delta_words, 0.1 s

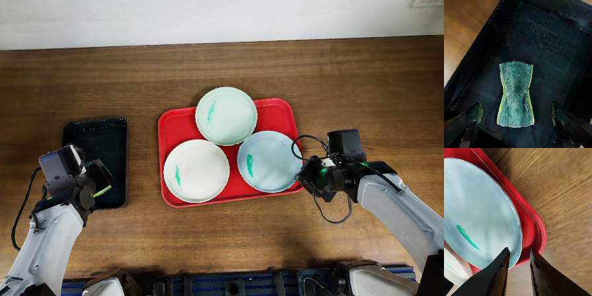R 206 738 198, -29 93 22, 72 37 -59, 23. L -351 714 198, -30 84 45, 82 -1 57, 74. Camera 790, -1 93 36, 100 1 0

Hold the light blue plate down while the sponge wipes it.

R right 0 open 1 L left 5 down 28 away 4 tipnear 2 cw 2 tipright 1 open 1
